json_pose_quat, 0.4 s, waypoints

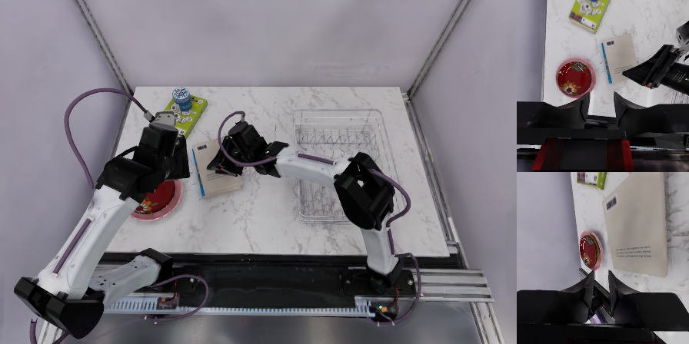R 311 168 133, 40 68 -61, 1 -67 -74, 25. L 245 253 244, 71 7 -70, 9 -100 -1, 49. Camera -172 16 928, 51 2 -86, 1 -100 -2
{"right": {"position": [0.311, 0.168, 0.133], "rotation": [0.399, -0.893, 0.078, -0.191], "gripper": 0.025}, "left": {"position": [0.245, 0.253, 0.244], "rotation": [0.021, -0.920, -0.040, -0.389], "gripper": 0.049}}

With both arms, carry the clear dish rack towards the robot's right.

{"right": {"position": [0.328, 0.095, 0.138], "rotation": [0.351, -0.914, 0.019, -0.203], "gripper": 0.031}, "left": {"position": [0.243, 0.197, 0.231], "rotation": [0.030, -0.908, -0.058, -0.414]}}
